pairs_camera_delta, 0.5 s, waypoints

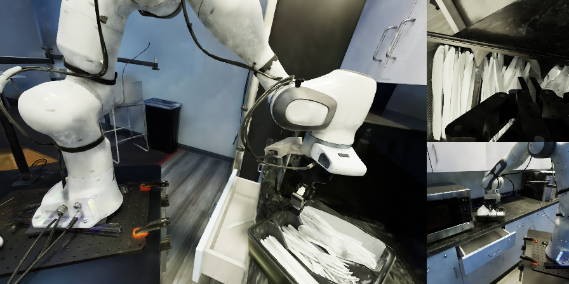R 227 183 462, -12 90 41, 72 -21 67, 8. Camera 431, 12 -91 -39

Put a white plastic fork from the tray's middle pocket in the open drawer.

position x=-7 y=-19 z=-8 rotation rx=-1.3 ry=+0.8 rz=+0.2 grip=-8
